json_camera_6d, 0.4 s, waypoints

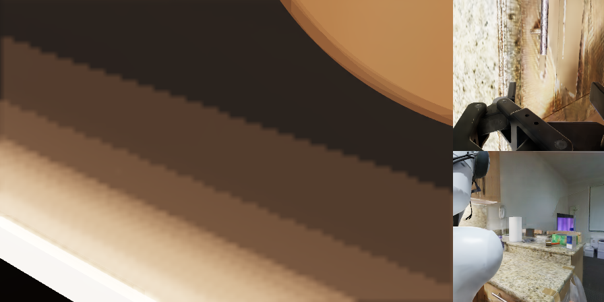R 29 203 958, -53 25 81, 61 77 16, 80. Camera 741, 0 -78 -63
{"arm": {"position": [0.029, 0.203, 0.958], "rotation": [0.589, -0.584, 0.558, 0.613, 0.773, 0.162], "gripper": 0.080}}

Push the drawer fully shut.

{"done": true}
